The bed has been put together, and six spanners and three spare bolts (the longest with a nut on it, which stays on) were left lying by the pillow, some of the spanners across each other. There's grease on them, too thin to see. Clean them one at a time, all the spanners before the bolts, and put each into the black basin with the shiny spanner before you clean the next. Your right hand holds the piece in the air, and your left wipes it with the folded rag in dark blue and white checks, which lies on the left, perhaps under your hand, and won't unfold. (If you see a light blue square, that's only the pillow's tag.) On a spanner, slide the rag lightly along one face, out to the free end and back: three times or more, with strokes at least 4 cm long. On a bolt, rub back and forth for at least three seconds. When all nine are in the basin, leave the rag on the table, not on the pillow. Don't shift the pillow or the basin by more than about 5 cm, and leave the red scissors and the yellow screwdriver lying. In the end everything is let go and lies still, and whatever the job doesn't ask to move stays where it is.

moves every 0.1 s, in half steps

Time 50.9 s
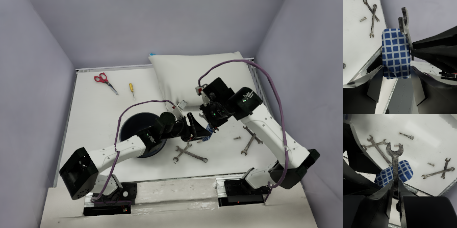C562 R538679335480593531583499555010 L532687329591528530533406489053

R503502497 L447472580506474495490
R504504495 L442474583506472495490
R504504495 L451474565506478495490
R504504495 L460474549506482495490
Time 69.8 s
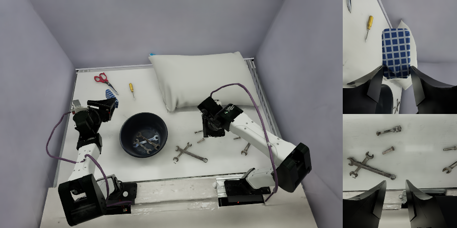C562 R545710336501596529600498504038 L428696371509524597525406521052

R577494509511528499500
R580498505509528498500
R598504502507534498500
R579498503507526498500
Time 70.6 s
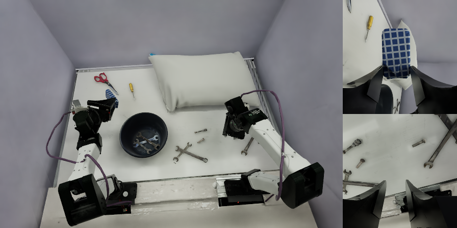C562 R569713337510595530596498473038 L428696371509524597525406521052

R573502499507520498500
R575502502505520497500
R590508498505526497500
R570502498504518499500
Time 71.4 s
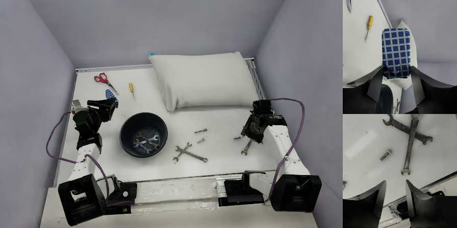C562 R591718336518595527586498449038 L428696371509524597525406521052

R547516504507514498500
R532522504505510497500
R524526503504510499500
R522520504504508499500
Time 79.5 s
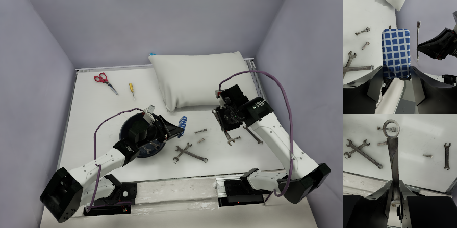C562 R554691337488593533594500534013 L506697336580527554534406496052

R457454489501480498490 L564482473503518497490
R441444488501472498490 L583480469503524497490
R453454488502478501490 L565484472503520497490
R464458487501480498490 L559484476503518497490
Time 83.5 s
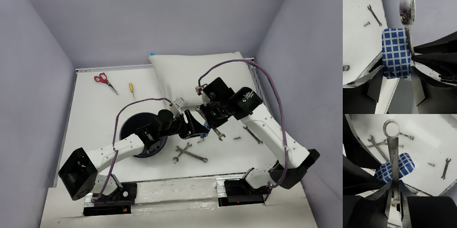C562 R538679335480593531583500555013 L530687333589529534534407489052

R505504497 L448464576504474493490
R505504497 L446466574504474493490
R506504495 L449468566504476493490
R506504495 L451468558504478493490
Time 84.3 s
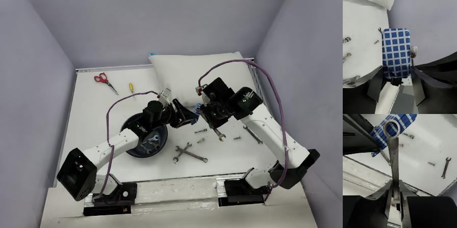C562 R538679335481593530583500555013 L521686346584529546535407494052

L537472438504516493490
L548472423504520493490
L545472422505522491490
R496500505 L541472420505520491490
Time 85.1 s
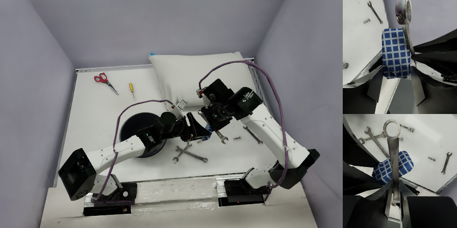C562 R540680332484595526583499556013 L533687328589531532536408488052

R484496518508500507490 L502466486504506487490
R481494521510500507490 L485464514504500487490
R483496522510500507490 L471462541504492487490
R485496516507500506490 L461462559504488487490
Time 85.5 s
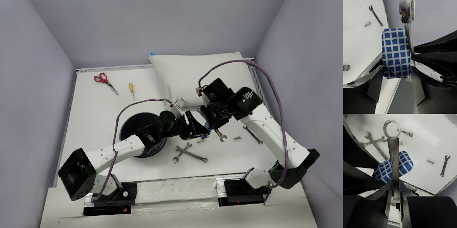C562 R539679334483594529583498555013 L532687331589530534536407489052

R493500504 L453464567503484489490
R508504486492500498490 L446464574503478489490
R515506477489500495490 L443466577505476491490
R516504476489500495490 L448466568505478491490
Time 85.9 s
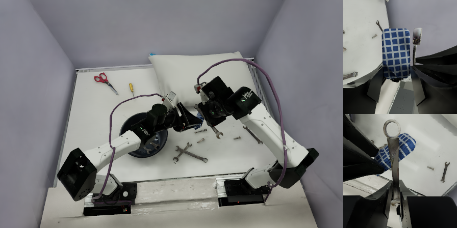C562 R536679337479592533583499555013 L524686343585530544536407493052

R516504476491500495490 L454464557505480491490
R515504479493500496490 L479466521505492491490
R510502486 L503468489505502491490
R509500492 L526470456505512491490
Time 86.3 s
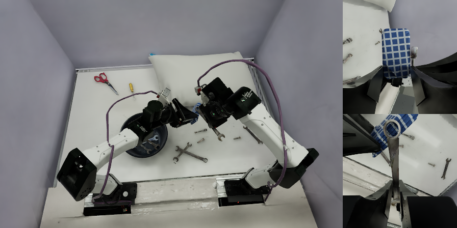C562 R537680335481594530583500556013 L521686347583529547536407494052

R506498495 L541472433505520491490
R503498497 L547472420505522491490
L546472416505524491490
L542474415505524491490
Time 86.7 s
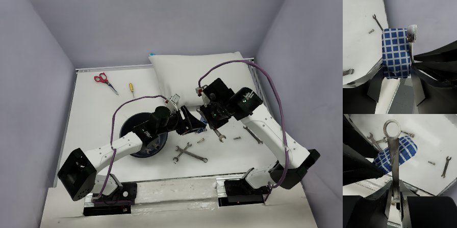C562 R538679334481594529583500556013 L529686335588530537535407490052

R496500505 L540474416503524489490
R496500507 L534474422503522489490
R494502507 L528472429503520489490
R490500512 L513468462504512487490
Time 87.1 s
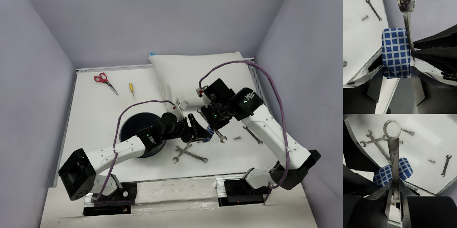C562 R539679333481594528583500556013 L534687326591531529536407487052

R490500512 L496468499504502487490
R493500510 L475466541504490487490
R493500508 L462466564504482487490
R499502504 L452466584504476487490
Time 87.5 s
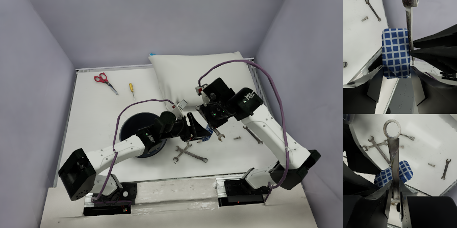C562 R537679335479593531583500556013 L532687328591530529535407488052

R503504497 L446466590505472489490
R510506488493500494490 L441466591505470489490
R512504487493500494490 L440466586505470489490
R509500490 L446466574505474491490
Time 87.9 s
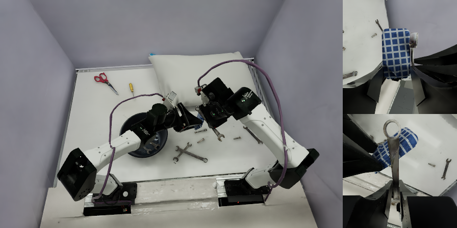C562 R537680335480593530583500556013 L525686341586530541536407492052

R506498493 L450466562505478491490
R502496499 L478468525505488491490
R499496502 L502470494505498491490
R499496502 L525470458505510491490
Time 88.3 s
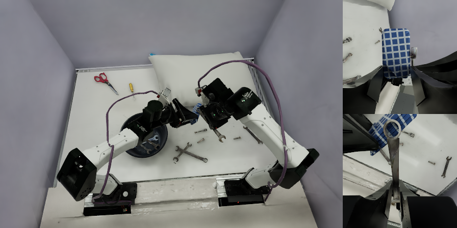C562 R538680334481594528583499556013 L521686346584529546536407494052

R499494504 L540472437505516491490
R497494503 L548472425503520490490
R497494503 L545472420503520490490
R497496503 L541472418503522489490
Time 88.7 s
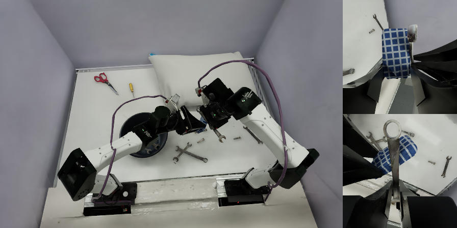C562 R538680334482594528583499556014 L527686337588530538536407490052

R497496503 L542472417503522489490
R496496505 L536472421503522489490
R493496510505500504490 L535470419504524487490
R491496510505500504490 L513466462505512485490
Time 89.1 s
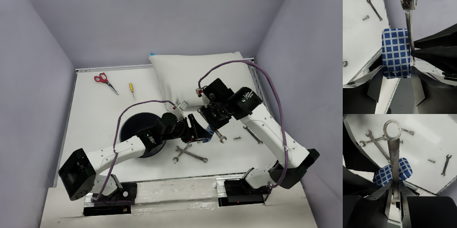C562 R539680334482594528583499556013 L534687326590531529536408487052

R491498510 L496464499503502484490
R494498507 L475466541502490486490
R496500505 L463464562502484486490
L453464580504476487490
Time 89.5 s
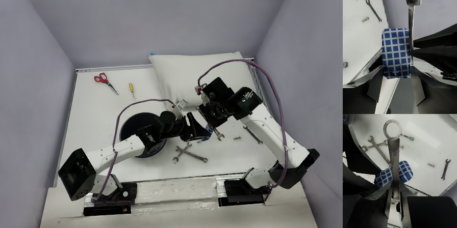C562 R537679336479593532583500556013 L531687329590531531536407488052

R507504492 L447466586504472487490
R512506487493500494490 L444464590505470489490
R512506487493500494490 L441468585503472490490
R510506488495500496490 L445470573503474490490
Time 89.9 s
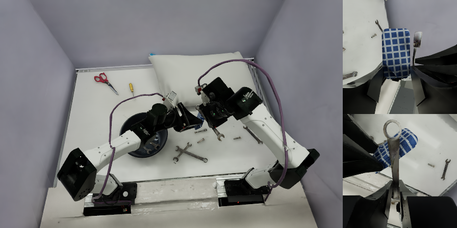C562 R537679335480593531583500556013 L524686342586529543536407492052

R507504492 L450468562503478490490
R503502497 L479468523503490490490
L503470490503500490490
L528470456503510490490
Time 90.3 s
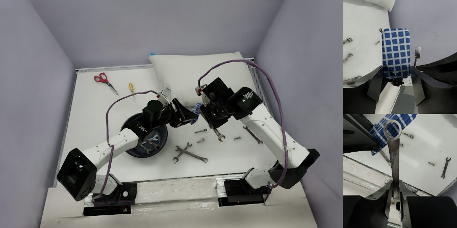C562 R538679335481594530583499556013 L521686346584529546536407493052

L541472435503516490490
L548472423503520490490
L542474423503520490490
L538476424503520490490
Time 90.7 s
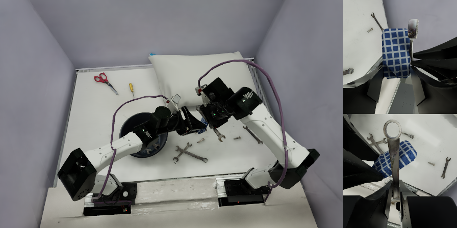C562 R538679335481594530583499556013 L528686336588529537535407489052

L536476423503518490490
R496500505 L534474421501520490490
R491498510 L536472417502524488490
R491498510 L519486449502514486490
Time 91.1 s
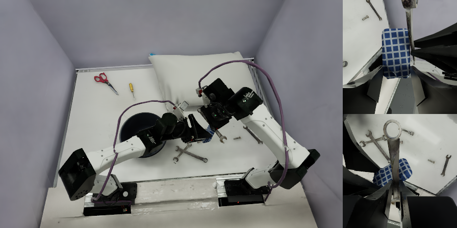C562 R539679334482594528583499556013 L534687325591531529536408486052

R491500510 L507496477503508484490
R494500507 L498506493502502486490
L497508497502502488490
R503502497 L496514501498500491490
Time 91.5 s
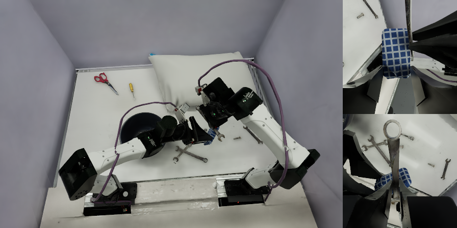C562 R537679335480593531583500556013 L535687324592527527532407483052

R504504495 L496518501498500493490
R504504495 L495524503497498495490
R504502495 L493528504497498495490
R504500495 L489532507495496496490
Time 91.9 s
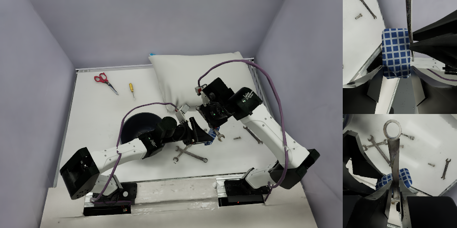C562 R537679335480593530583500556013 L535688324593525527530406482052

R504502495 L487534509494496498490
R504500495 L487528509494496498490
R503502497 L489522509494496498490
R504502495 L490518505494496498490
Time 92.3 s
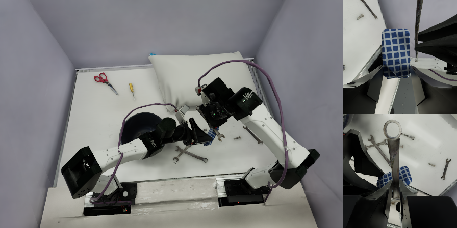C562 R537679335480593530583500556013 L535690324593524527530406482052

R503500497 L488520505494496500490
R503500497 L488520505494496500490
R503500497 L488520505494496500490
L491518503494496500490
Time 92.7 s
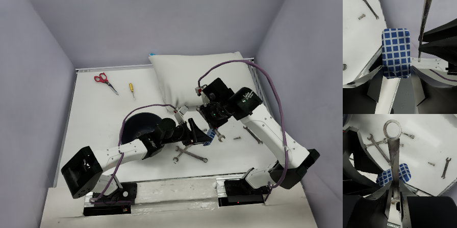C562 R538679335480593530583500556013 L534692325593525528530406483052

L493508502
hold
hold
hold
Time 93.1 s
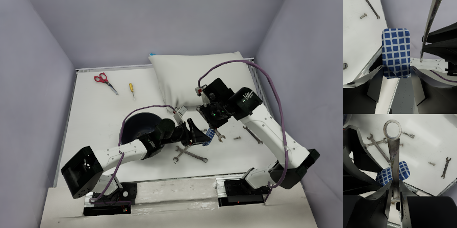C562 R538679334481594529583500556013 L534693325593525528530406485052

hold
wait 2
L471506512502492501490
L445512523502482501490
L447508522502484501490
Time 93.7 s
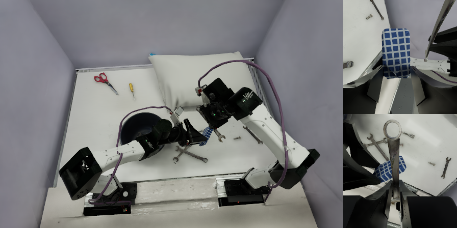C562 R538679334481594529583500556013 L529696326591527531532406488052

L442494526503480497490
L438488532506478495490
L420500536502472499490
L436500531502476499490
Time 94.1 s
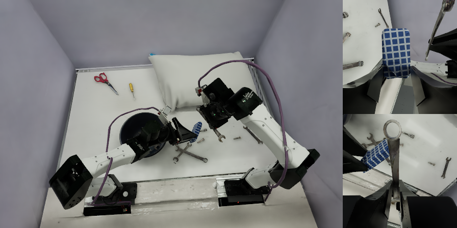C562 R538679334481594529583500556013 L518696330588525541531406490052

R485500502500498500490 L438496533502476499490
R470502501500496500490 L433502534499474502490
R458502502501494498490 L417508540499470502490
R461502505 L433504530498476501490
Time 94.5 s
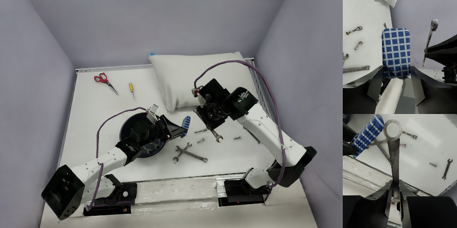C562 R535680334480594528581500558013 L509695335583523551531405492052

R450500508501496498490 L433506528497476503490
R440500511502496499490 L432510532494476505490
R423498512502496499490 L418516536494472505490
R437502508 L433514528494478505490
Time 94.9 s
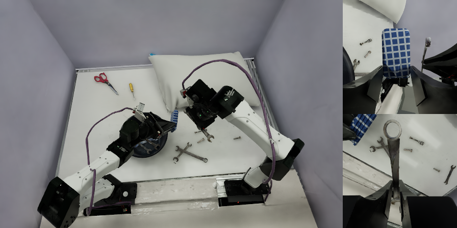C562 R524681334479594525578500563013 L496694342574521564531405496052

R437502508501496498490 L434516524494480505490
R435502508501496496490 L434516524493480504490
R422500510503494497490 L420516528493476504490
R436504506501496496490 L437514521494482505490
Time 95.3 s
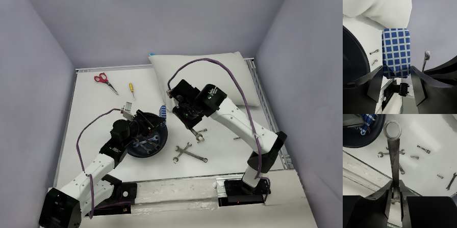C562 R512682335478595524575500566013 L484694347564521574531405501052

R439508502501494496490 L440514519494484505490
R438506504502496499490 L437516521493484504490
R427502507504494501490 L424518525493478504490
R438504504504494499490 L440516518494484505490
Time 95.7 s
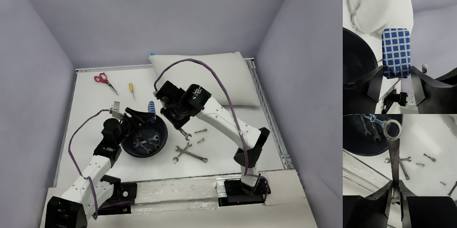C562 R503683335476594523572501569013 L474694352555522581531405505052

R437506502507494504490 L443514516494486505490
R436506504509494511490 L440514519494484505490
R422502508515494519490 L425516527494480505490
R425498513515494519490 L441512522496484505490
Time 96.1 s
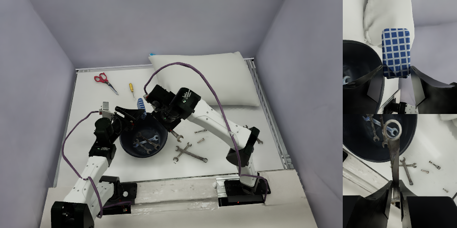C562 R492684334472593523568502574013 L461694356542523588529405511052

R414504516515494521490 L443512523497486503490
R409514518515494521490 L440510526497484503490
R400516520516492524490 L425508534499480504490
R413510518515492521490 L441500528501484504490
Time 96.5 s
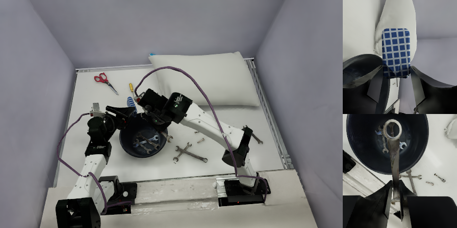C562 R482687334464590526564504577013 L450697360531526591527405517052

R420526516511492514490 L443492531503486505490
R426544515508490509490 L440484534505484506490
R424558515507488506490 L422480543507480506490
R436544512507490506490 L438472540508484507490
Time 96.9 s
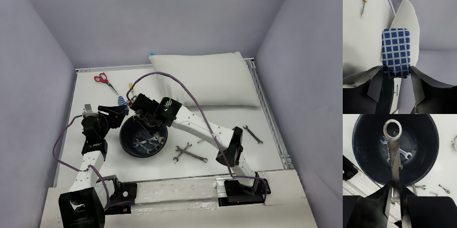C562 R473694335462589525561504579013 L439700364521529594524406523052

R450554508504488501490 L442466539510484507490
R460566507501486496490 L447464538512486508490
R467580507498484491490 L433466541510482507490
R474570505498486491490 L446470534508484507490
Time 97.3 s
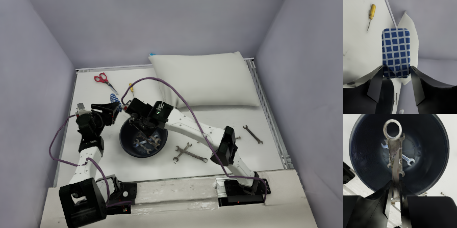C562 R469703335463590523558503582013 L431700368513528595522406525052

R480580502495490488490 L467468526508490507490
R485578502495492488490 L486468519508496507490
R485576500495494488490 L491470516508498507490
R487560500497494491490 L491470516508498507490
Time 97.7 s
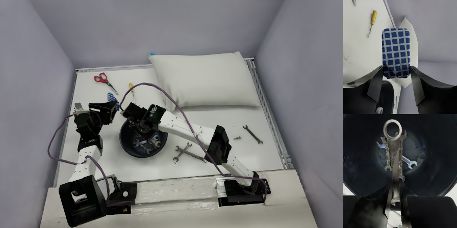C562 R468713336469593519556501583013 L429699369511527596522406524052

R489552501498496493490 L491472516507498506490
R490542499497496495490 L494476513507498506490
R490542499497496495490 L495486509503500505490
R492544498498496493490
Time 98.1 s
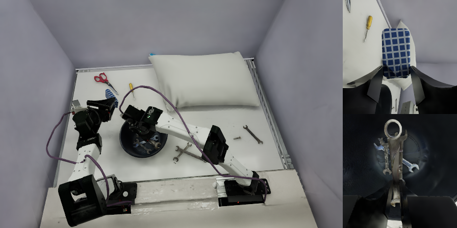C562 R467720336472594518556501583014 L428695371509524597524405521052

R492542498498496493490 L502504501
R494536498497496495490 L502506499
R495532496497496495490 L503504497
R497532497497496495490 L503504497
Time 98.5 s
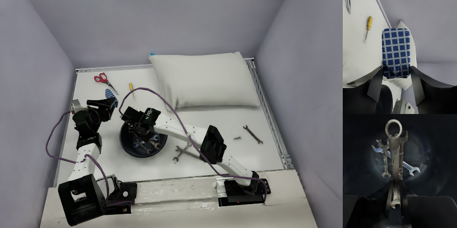C562 R466723336473595517555500583013 L427695371509524597525406521052

R497534495497496495490 L503504497
R497534495497496495490 L502504499
R499530496497498491514 L502502499
R499526496494498486512
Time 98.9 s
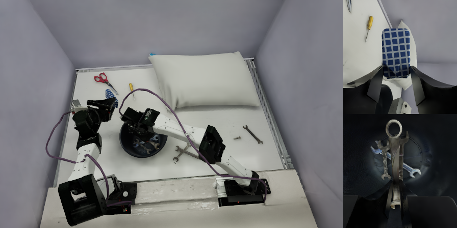C562 R466725336475595516555500583019 L428696371509525596525406522052

R501522496495498488511
R507514492495498490500
R516508488497498491500
R512504489498498493500
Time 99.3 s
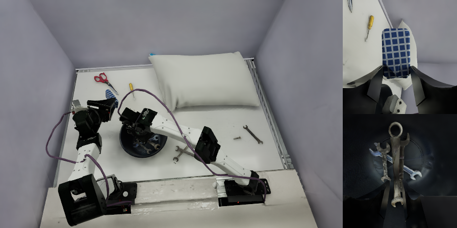C562 R465727336478596515555500583025 L428696371509525596525406522052

R507504492497498495500
R504502493
hold
hold
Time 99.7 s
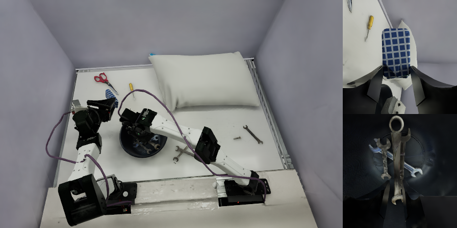C562 R466727335479597514555500584025 L428696371509525596525406522052

R498504501
R498504501
R498504501
hold
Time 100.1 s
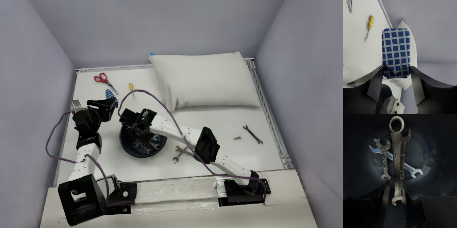C562 R466728335480597514555500584025 L428696371509525596525406522052

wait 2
R508466502504500507500
R518434503508500515500
R540394506508502515521
R553346512511504520521
